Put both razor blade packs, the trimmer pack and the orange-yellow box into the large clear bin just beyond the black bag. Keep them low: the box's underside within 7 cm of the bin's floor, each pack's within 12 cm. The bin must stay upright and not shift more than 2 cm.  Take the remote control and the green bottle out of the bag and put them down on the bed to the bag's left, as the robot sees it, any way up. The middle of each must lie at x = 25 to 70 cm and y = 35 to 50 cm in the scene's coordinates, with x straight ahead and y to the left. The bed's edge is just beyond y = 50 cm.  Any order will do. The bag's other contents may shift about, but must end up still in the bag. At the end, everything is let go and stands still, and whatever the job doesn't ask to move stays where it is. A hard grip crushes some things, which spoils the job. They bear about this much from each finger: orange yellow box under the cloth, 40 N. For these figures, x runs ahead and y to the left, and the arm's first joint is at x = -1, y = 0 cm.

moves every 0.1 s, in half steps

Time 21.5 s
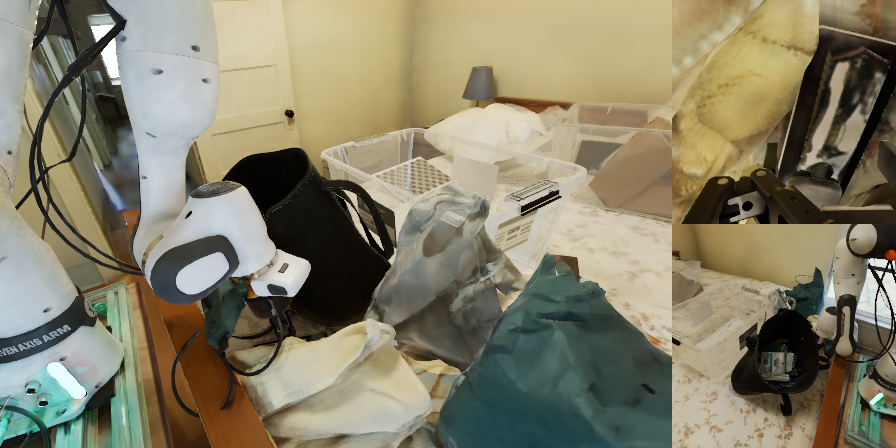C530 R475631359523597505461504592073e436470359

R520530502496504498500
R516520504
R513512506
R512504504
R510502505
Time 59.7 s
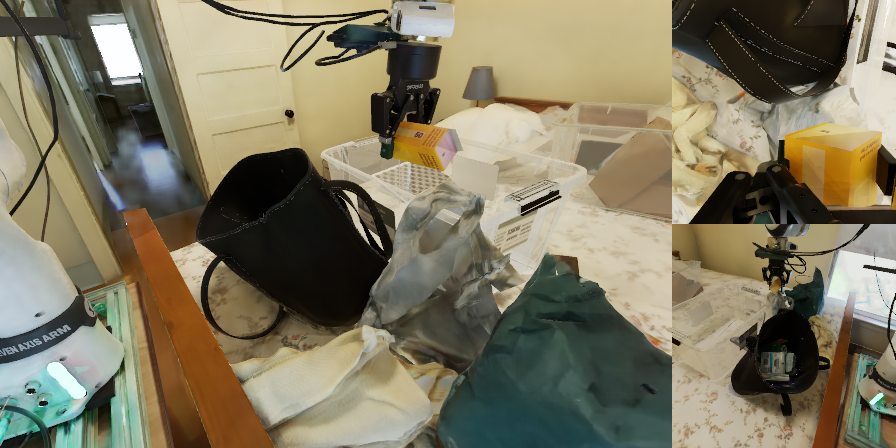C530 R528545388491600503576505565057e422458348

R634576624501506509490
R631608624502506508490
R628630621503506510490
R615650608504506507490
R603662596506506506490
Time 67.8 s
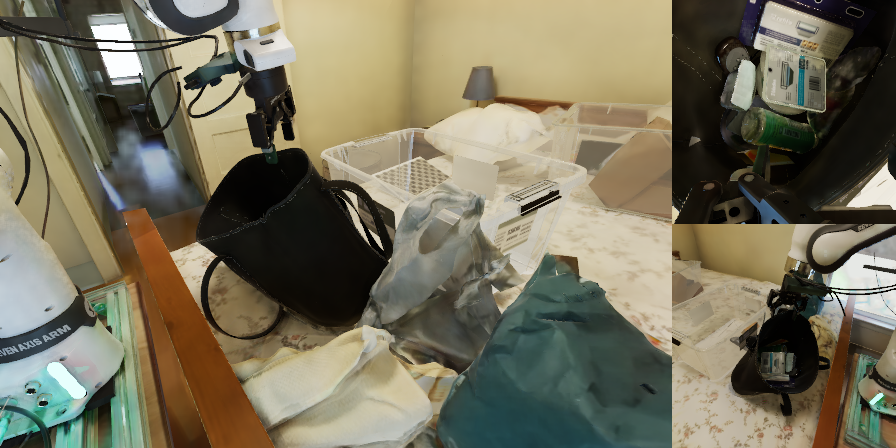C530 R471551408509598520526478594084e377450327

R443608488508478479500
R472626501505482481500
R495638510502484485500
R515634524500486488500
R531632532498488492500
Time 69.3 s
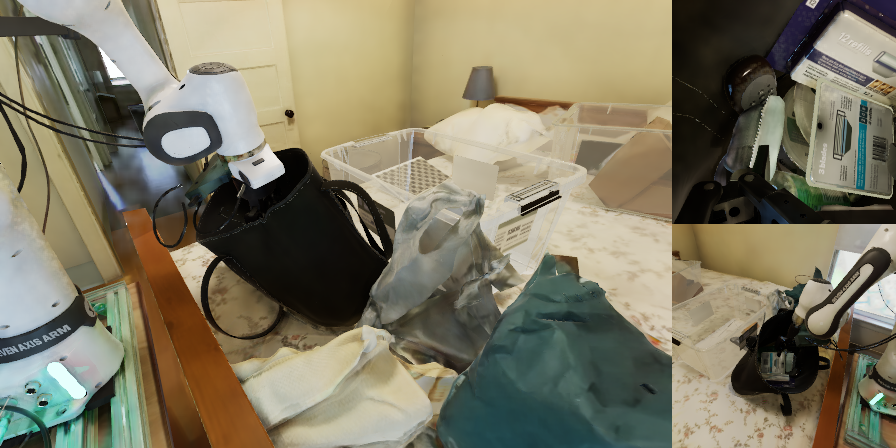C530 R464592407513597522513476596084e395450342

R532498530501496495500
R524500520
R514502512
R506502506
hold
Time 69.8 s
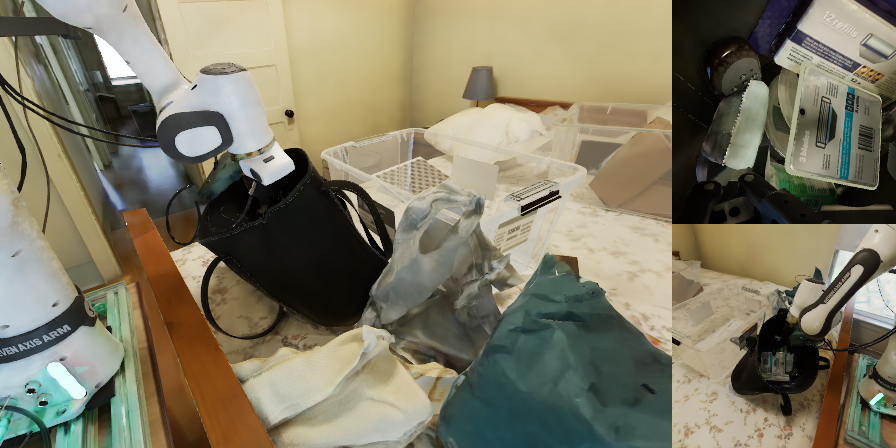C530 R468593410515596523510476596084e398450346

R497496499
R495494499
R495494499
R495494499
R495494499
R495494499
R496494498
R496496498
R493498497
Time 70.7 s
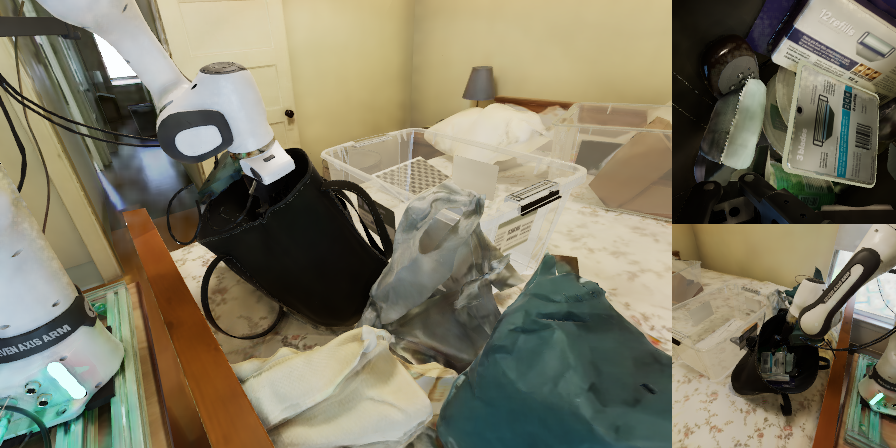C530 R468592410515596523511475596084e398450345

R492500495
R493500497
R496500498
hold
hold
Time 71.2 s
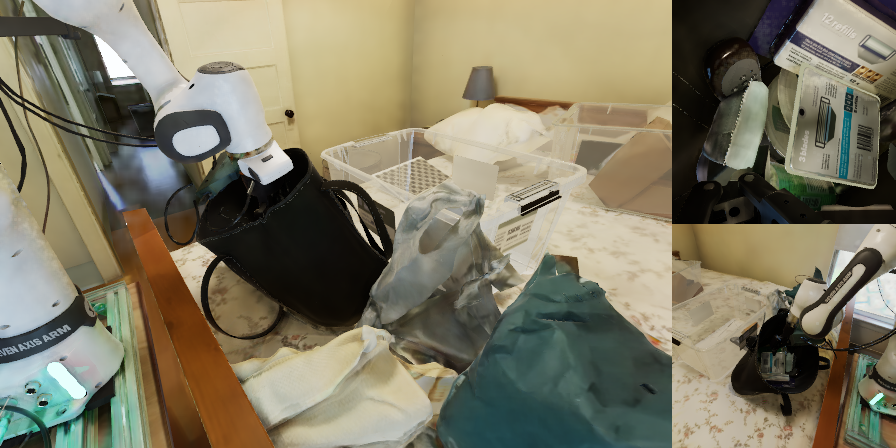C530 R468592410515596523511475596084e397450345

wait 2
R504514502
R506528506
R512552512
R521574515
R526582519
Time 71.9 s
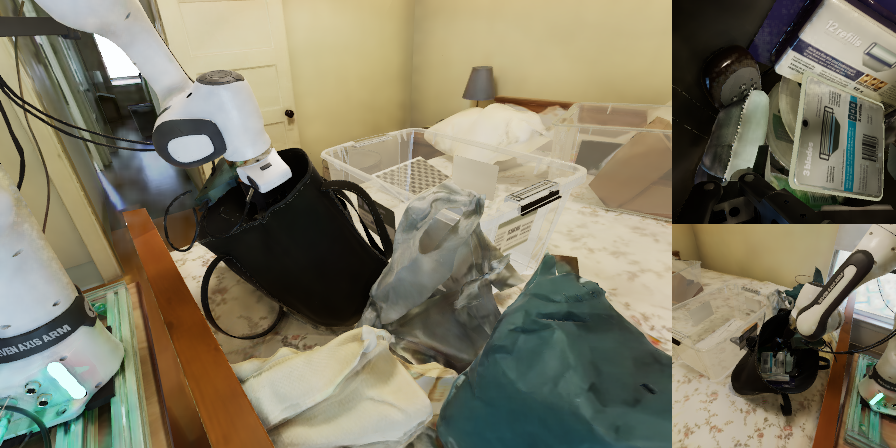C530 R466596410514596525511474596084e399451349

R532580522
R532566522
R531552521
R528536516
R526524512
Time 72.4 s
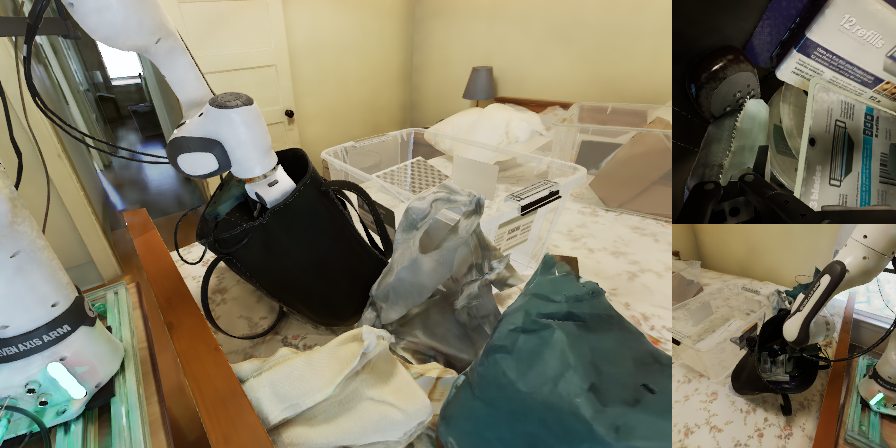C530 R468605412514596523511475596084e407455358

R522516510499500498460
R521512508499500498460
R520512506499500498464
R518512506500500500474
R512512504500500500484
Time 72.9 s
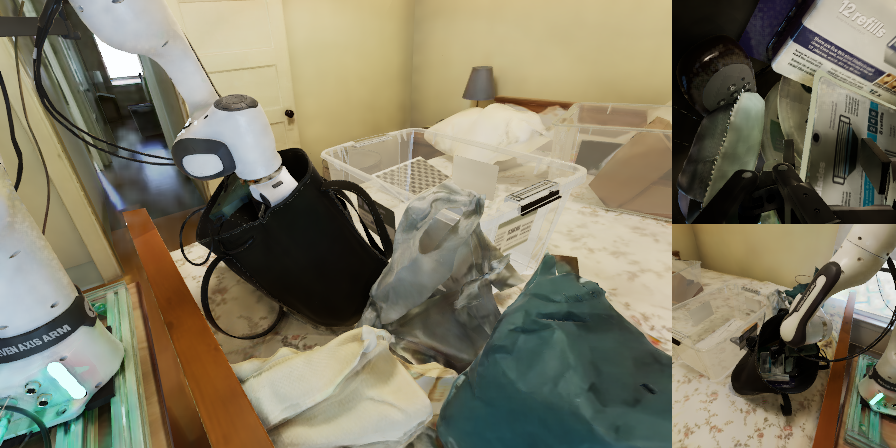C530 R470606413515596524510475596048e409455359

R508508502500500500494
R501510497
R499510494
R499510494
R497508495
R497508495
R497508495
R497508495
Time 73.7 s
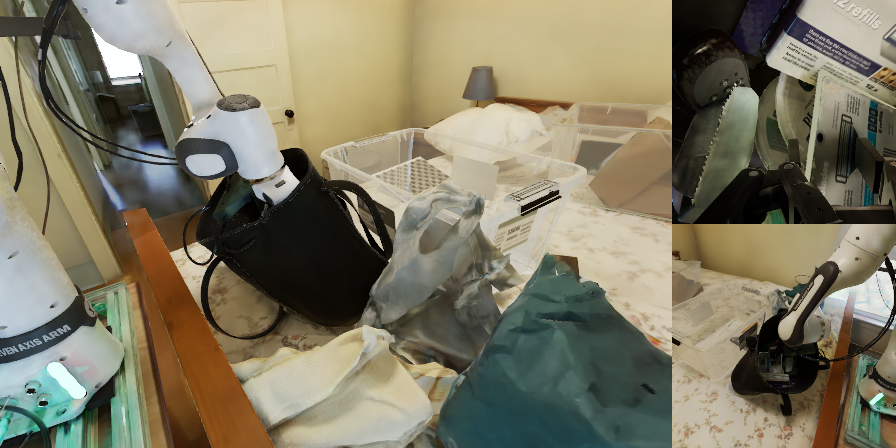C530 R471606414515596524510474596044e409456359

R496500493498500501460
R497492490498500501460
R493484485498500501460
R488478480497502502460
R484474474496504505463
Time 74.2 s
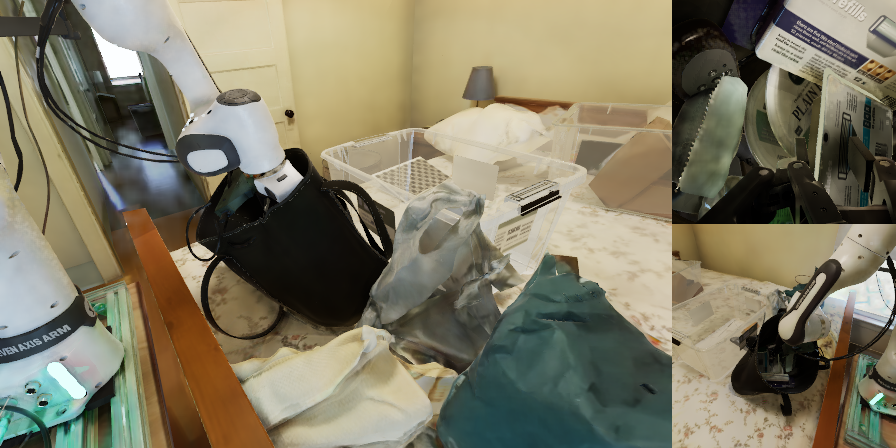C530 R472603416517595525507474596033e408455358

R477472467497506507466
R472470458497508507469
R469470453496508509472
R464468449496508509474
R463466450496508509476
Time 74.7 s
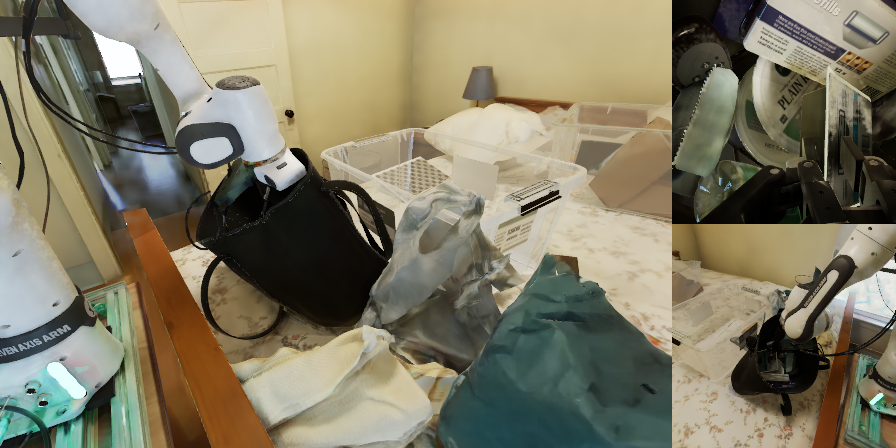C530 R473597417517595525508474596022e404453354

R461466451496508509478
R459466452497510511480
R458464453497510511482
R456462454496510512484
R453450454497512514486
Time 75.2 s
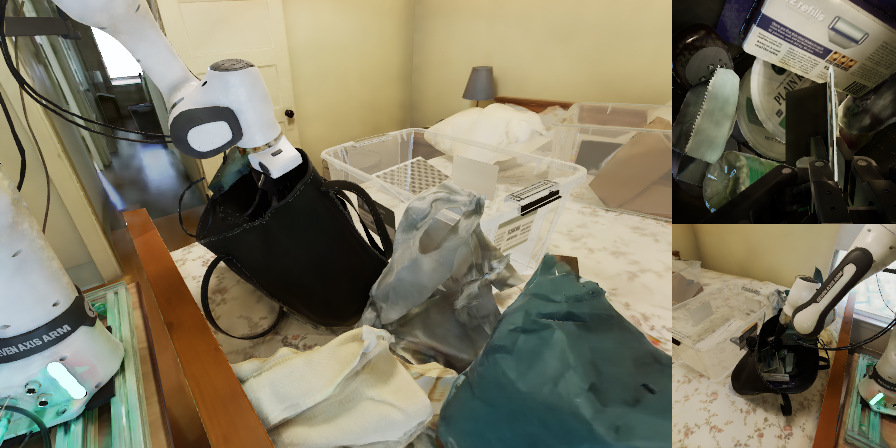C530 R471591416516596524511474596010e399451347

R450440453498516515490
R446410458500520519491
R442382470501524521492
R440372478504526521492
R441370484503526520492
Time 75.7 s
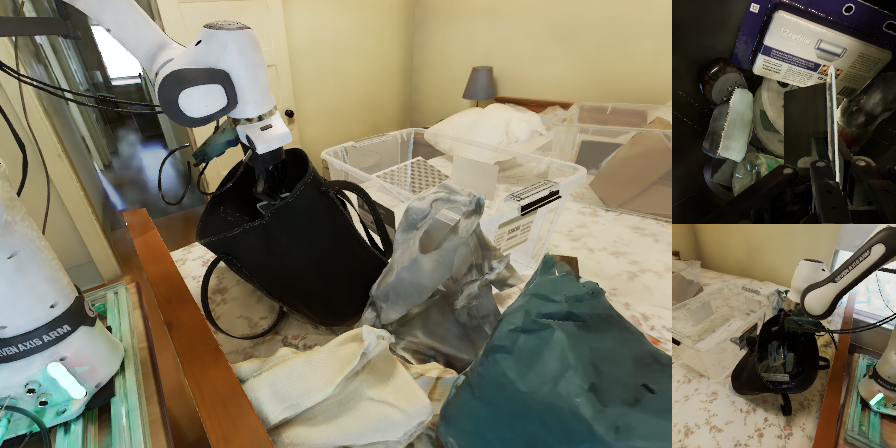C530 R466577413508597524525475594009e388449336

R448398485502520515492
R457424484498516513492
R467458480496512509492
R474478481495508508492
R477488481494506506492
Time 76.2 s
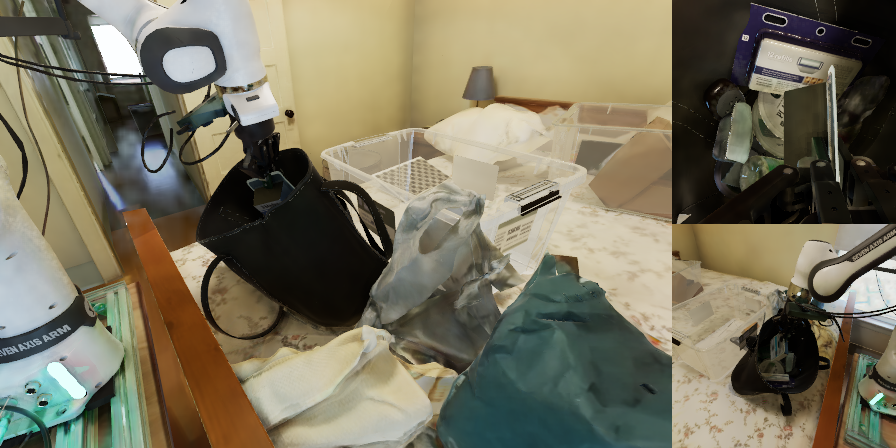C530 R463566413505597526532474591009e380450328

R478492483494504506492
R479490485496504505492
R479490485496504505492
R483490487497504502492
R487490489
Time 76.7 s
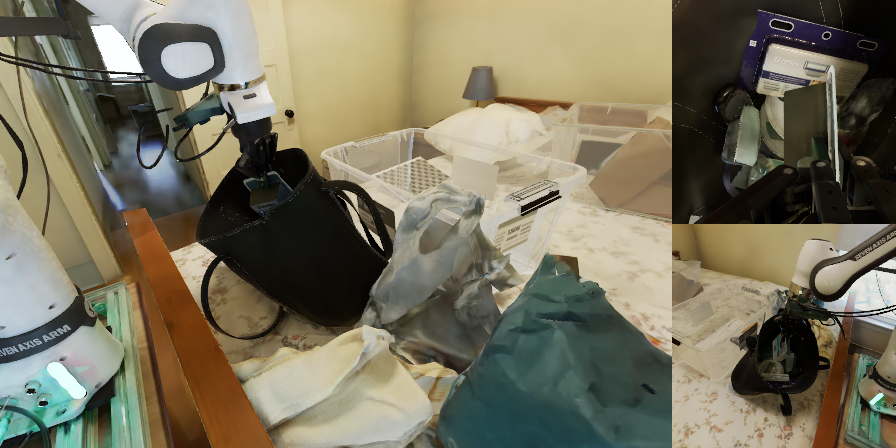C530 R462565412504597524534476591009e379450327

R491494494
R492500495
R495506496
R496508498
R500506500
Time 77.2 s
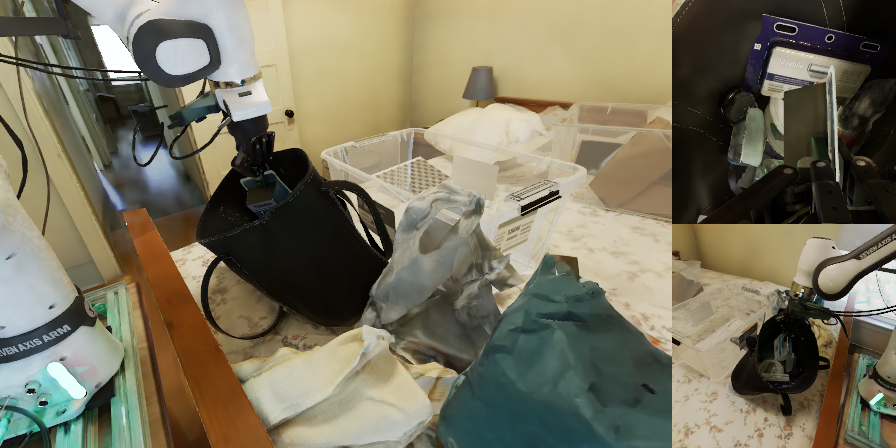C530 R460565411504597523535477591009e377450326

hold
R504500502
R504500502
R504500502
R504500502
R504500502
R504500502
R502500503
hold
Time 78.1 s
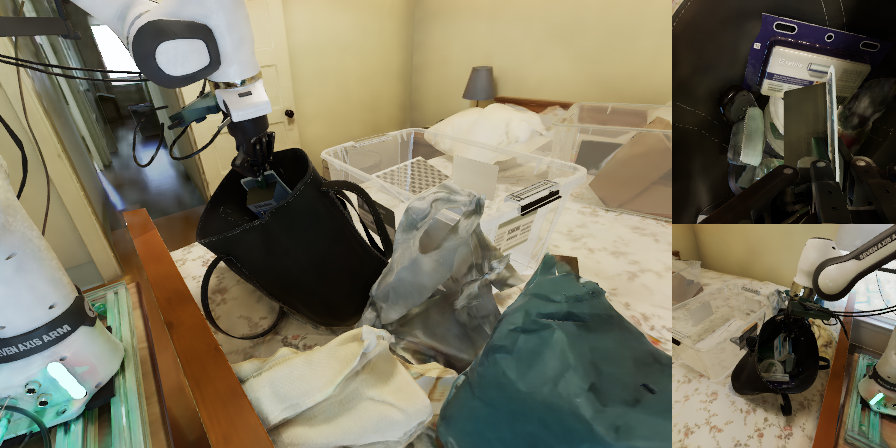C530 R460565411504597523535477591009e377450326

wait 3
R498490504499502503492
R496478505501506506492
R489442509501516513492
R485406514502524522492
R479366520503532528492
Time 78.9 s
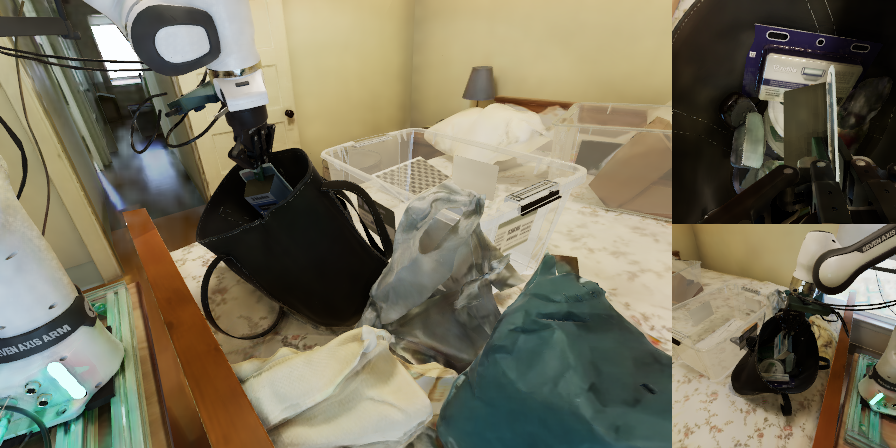C530 R460559412501597524542478588009e376450324

R477338523505538535492
R483328529506542536492
R489328532506542536492
R506348541507538531492
R522366548507534526492
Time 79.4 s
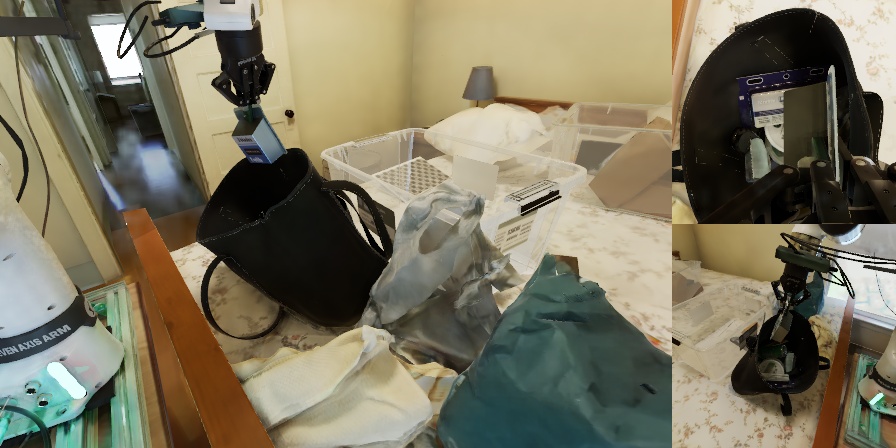C530 R459529417493595530565482573009e372451322

R544396557508528521492
R563420565509524518492
R590452579509522515492
R611476589511520514492
R631506600512518512492
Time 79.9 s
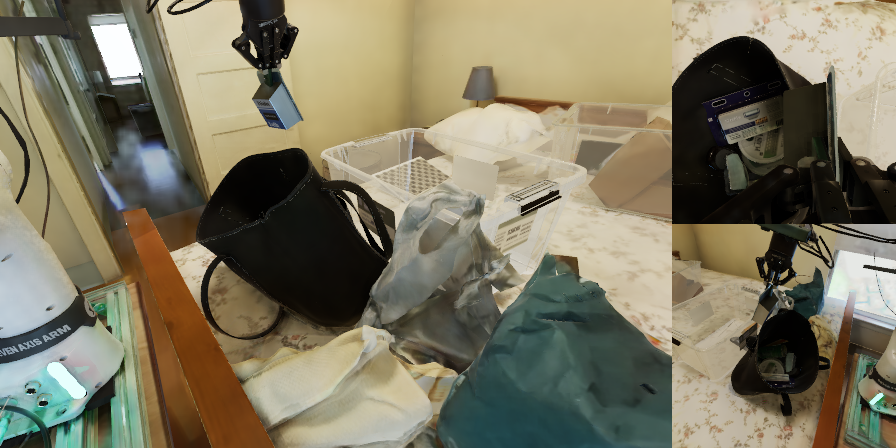C530 R471517428494592538576480561009e380450329

R646528610512518509492
R651552614511516507492
R652564616511516507492
R649576613511512507492
R645582611510510505492
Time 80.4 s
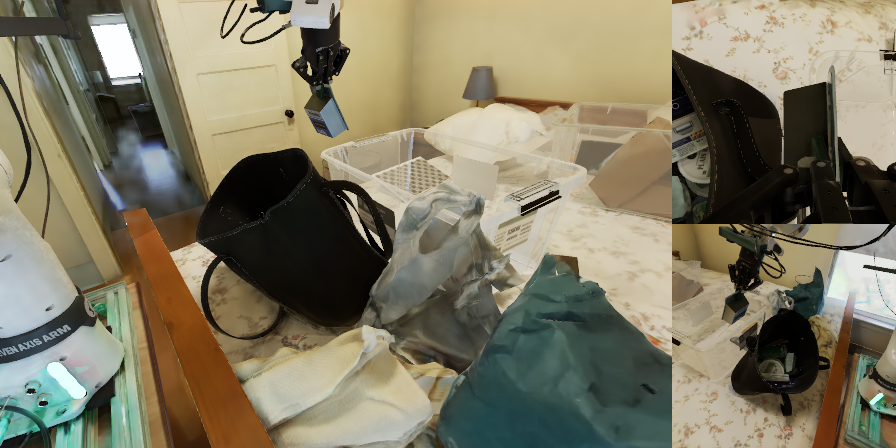C530 R496528446497590544583478552009e402451346

R640592607510508505492
R637600606509506504492
R631610603509504504492
R627616601509504504492
R620624598509502504492
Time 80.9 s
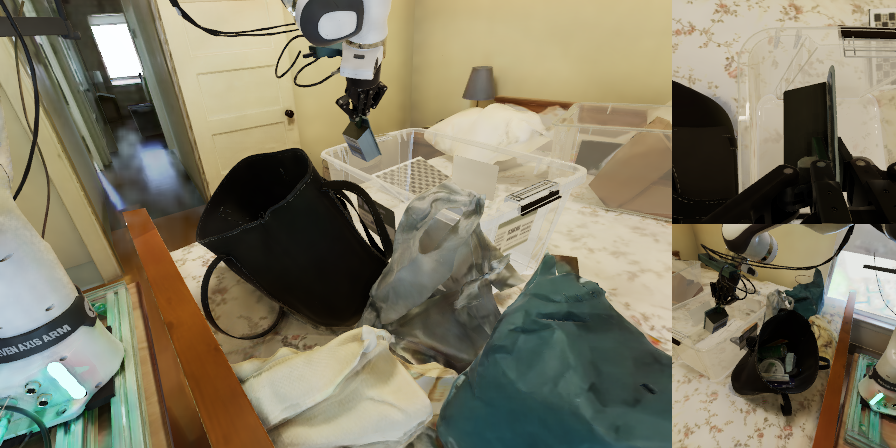C530 R517550461498589546586478546009e423463363

R616628594509502504492
R611634589509500504492
R609638586509500504492
R604642582509500504492
R599642578508500502492
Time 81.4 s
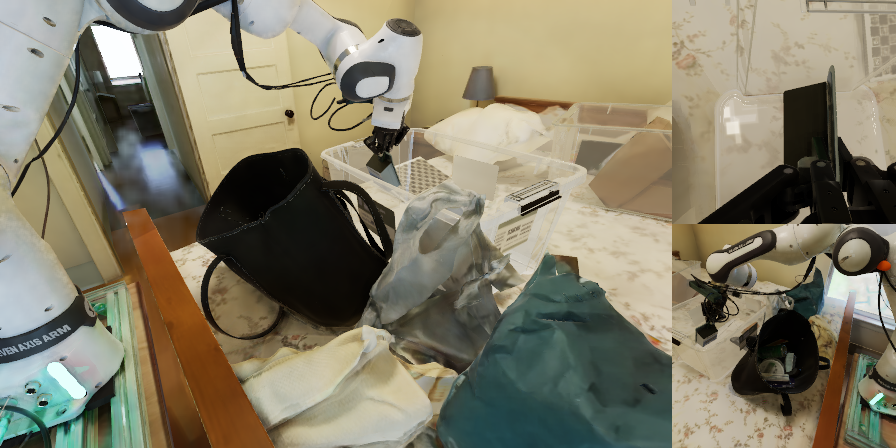C530 R533577472498589546587479544009e440484375

R589634572508500502492
R580624566510500501492
R569608559510500501492
R559594551508500502492
R548574541507500500492
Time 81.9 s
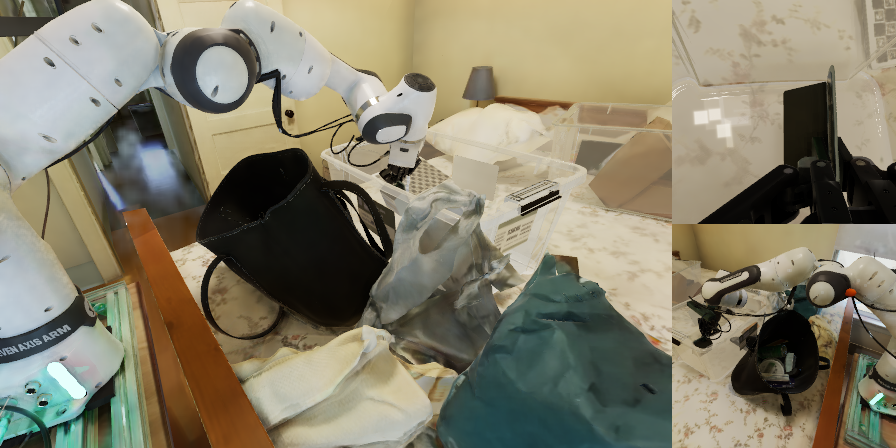C530 R544600480498588548588478543009e450509382

R537560534505498501492
R525540525505498504492
R516526518503498505492
R510510513
R506502510
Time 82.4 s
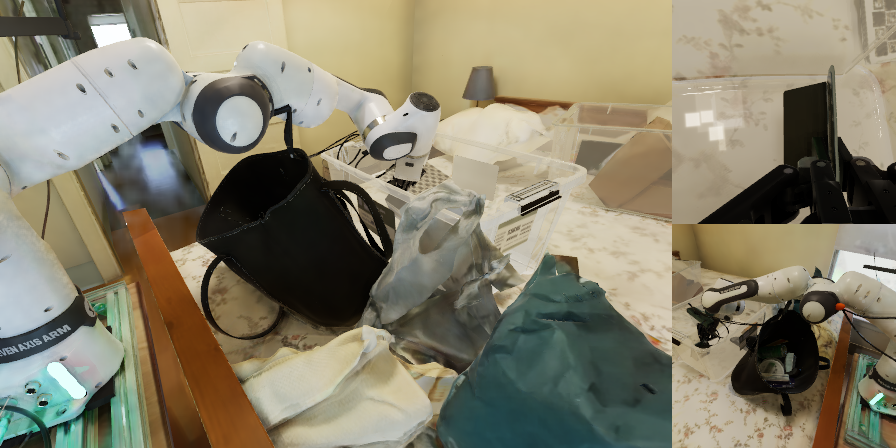C530 R547608483499587549587477543009e452522384

R502498508502498503531
R499496505500498504531
R498498504501498506529
R495500503501498506519
R499500503500500504510
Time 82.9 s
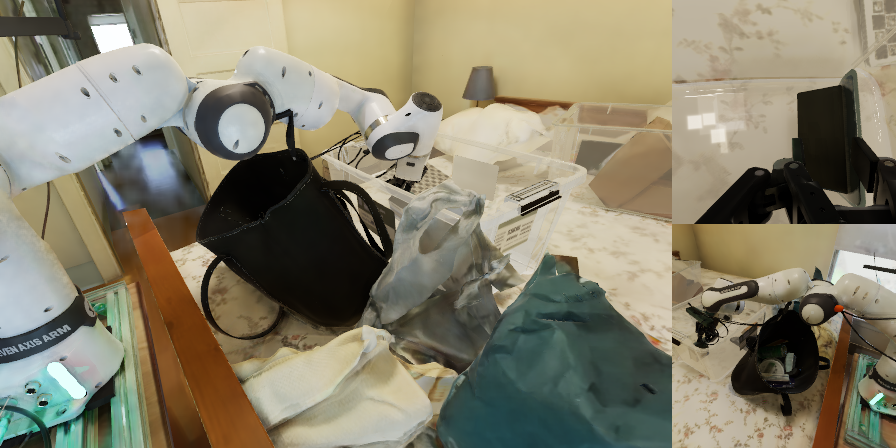C530 R547608483497587550587478543039e453524384

R500500500500500500500
R500500500
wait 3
R495488496499498498500
R489478490499494498500
R475446475499488494500
R462416460498480492500
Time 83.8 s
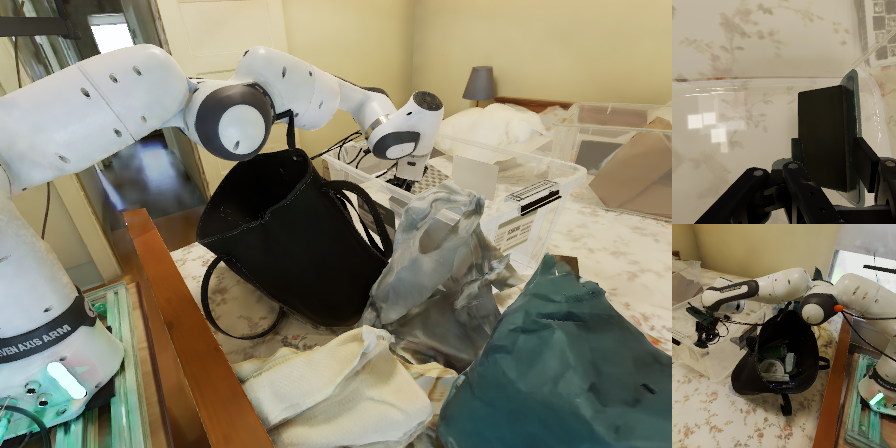C530 R547606483497587549586477545040e453522383

R440382440495470489512
R425358424494464487512
R408350411492460486523
R393352401492456486514
R378362396489452486527
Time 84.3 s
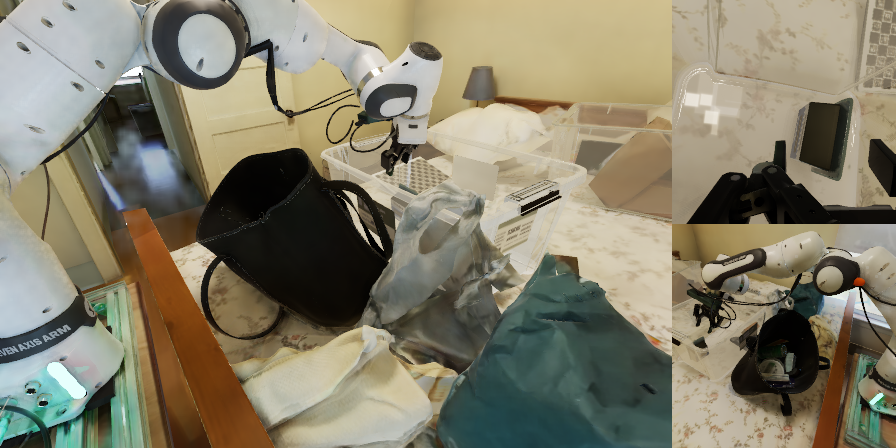C530 R540581476496588547572470562065e447496377

R372370393489450486518
R369384392488450484519
R368394395488450484509
R363406394490446483508
R357412393490444480500
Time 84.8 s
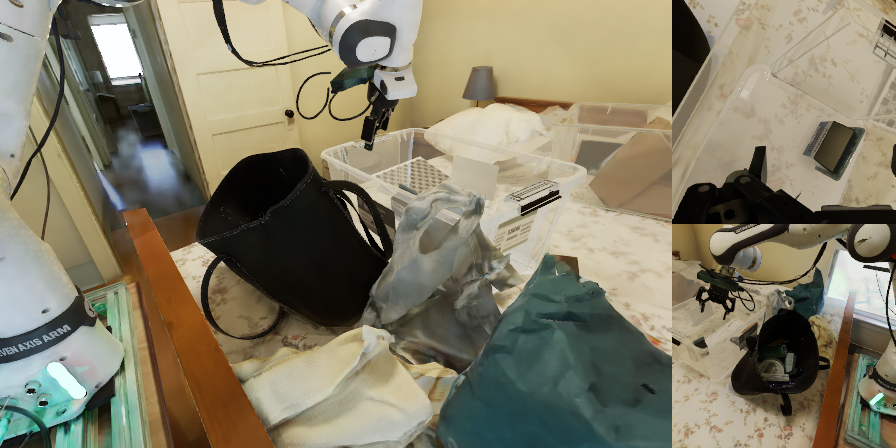C530 R523558464493591540546468583088e434472367

R352422388489440478500
R349428386490438476500
R344438386490436476500
R341446386489436474500
R340458384486436473500
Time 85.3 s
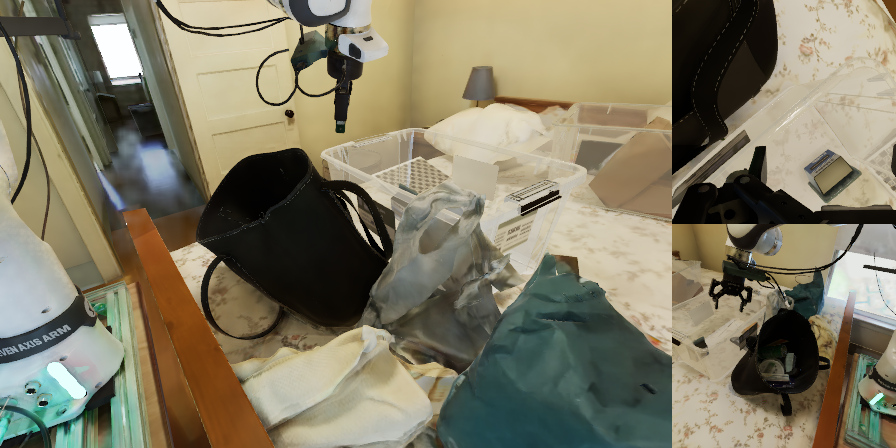C530 R500544450493595531506469595088e415457356

R342468383486434473500
R343484385486436473500
R347498387486436473500
R353524393489438474500
R361544399490440476500
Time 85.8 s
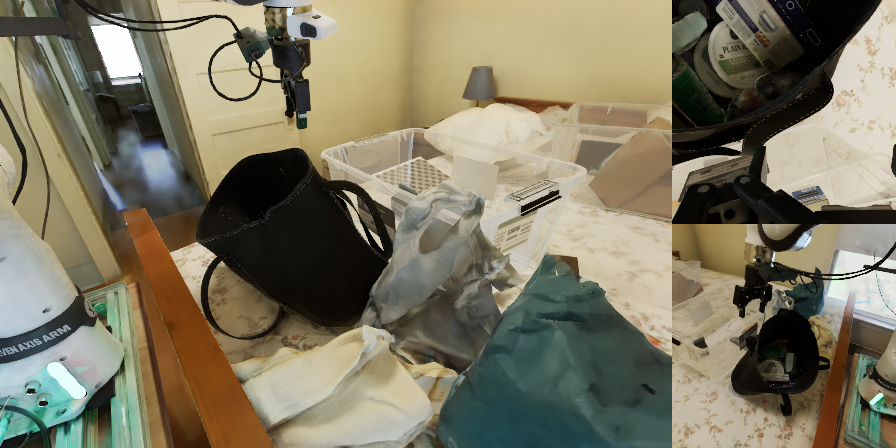C530 R475541436498598520464481591088e394450343

R378576411494442475500
R392598418497442476500
R405626429500444477500
R414642435501444478500
R426652447502450480500
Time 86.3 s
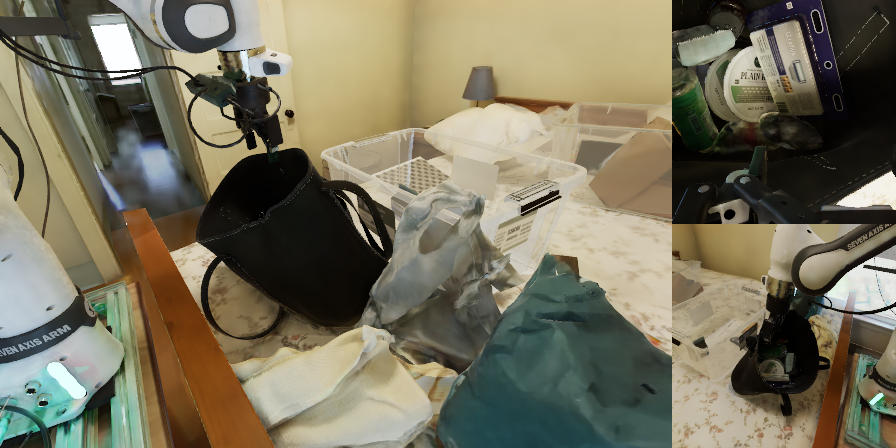C530 R456560427503599516433490574088e383449337

R432656454501454483500
R444644466502462485500
R457636475502468487500
R470616481502476492500
R481602484501482495500
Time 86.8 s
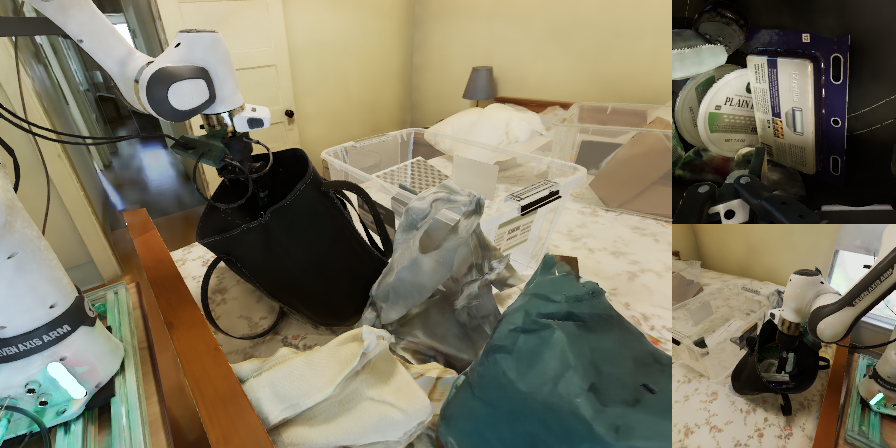C530 R447584424507598517419496558088e387449341

R492576486501488495500
R496556486502492496500
R498536485502494496500
R499522482502494496500
R500512481
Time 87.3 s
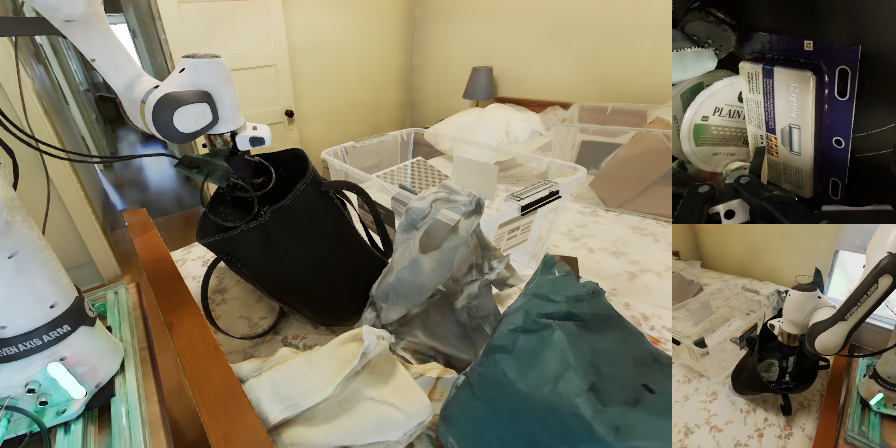C530 R446591425506598517417496555088e392450347

R500508481
R500508481
R500508481
R499508482
R500504484
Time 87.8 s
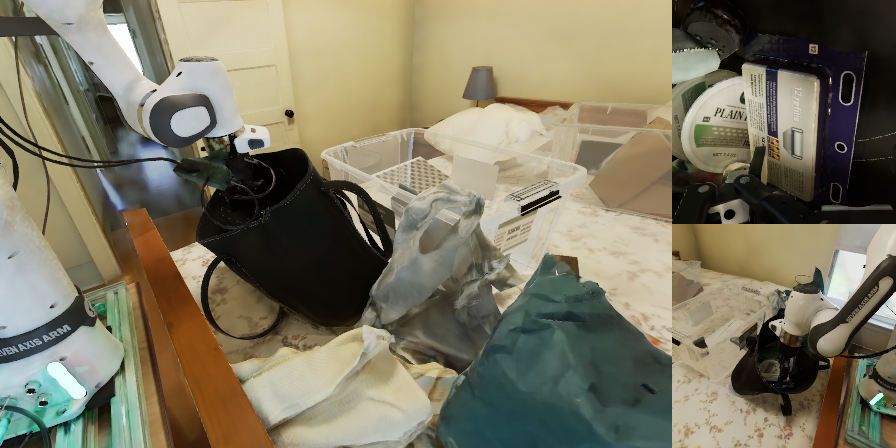C530 R446592424507598517416497553088e392450347

R500500488
R501496495
R501494497
R500494500
R498494501
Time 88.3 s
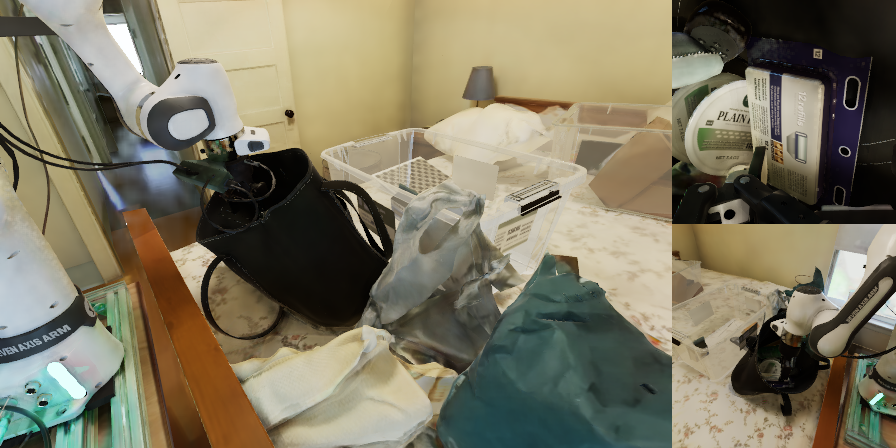C530 R446593423508598518416497554088e392450347

R497496499
hold
hold
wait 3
R499514503
R499526503497500499500
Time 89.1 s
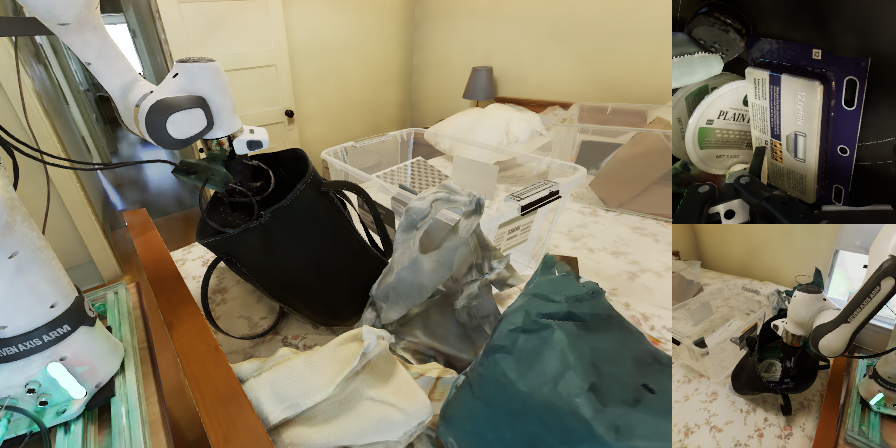C530 R446592422508598518416497554088e392450347

R500548507496498498500
R501568513497498495500
R503574517
R504576518
R508562516
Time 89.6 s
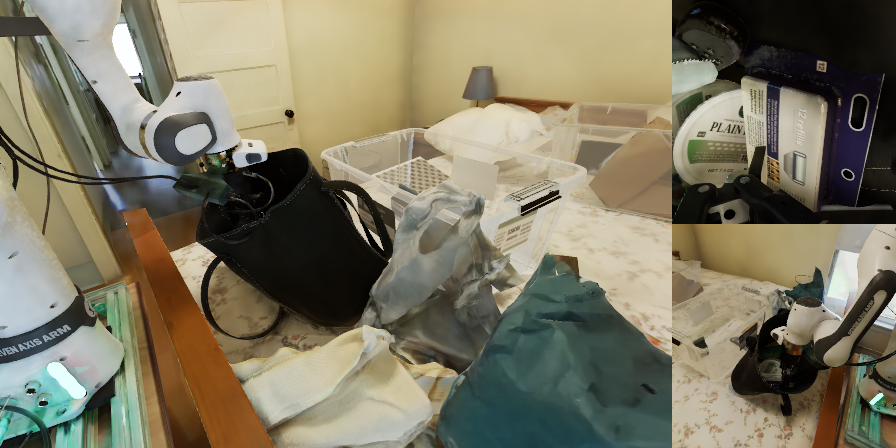C530 R445601422510598516414500552088e398451352

R510546517
R513536518
R514530519
R516528518
R516528518
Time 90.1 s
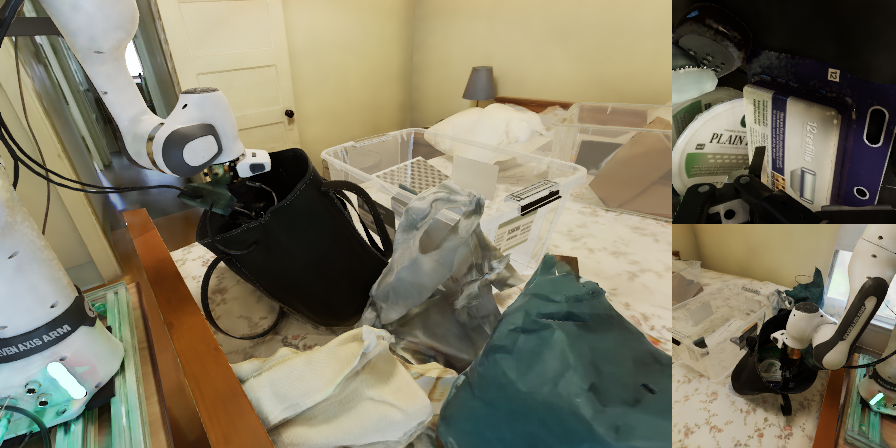C530 R446605422510598516415500552088e402453356

R515524517
R515522517
R514518515
R514514512
R519508507
R522502505
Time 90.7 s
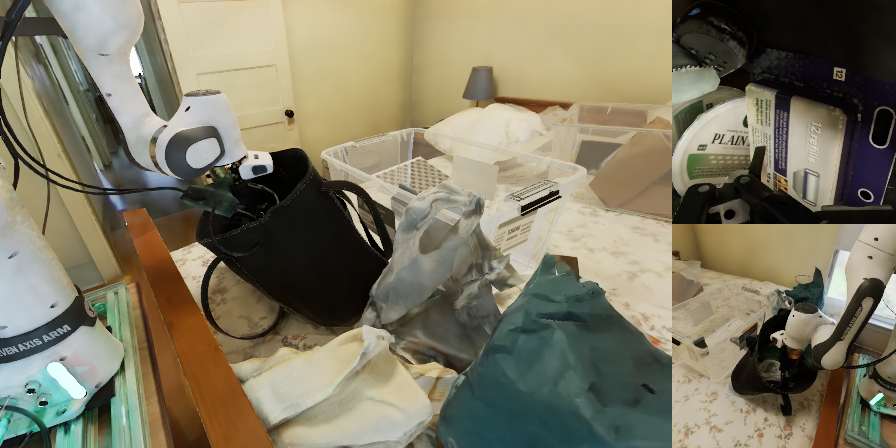C530 R447606422510598516415500552088e404453356

R526494501
R528488497
R533480492
R536476485
R533474482496500498493
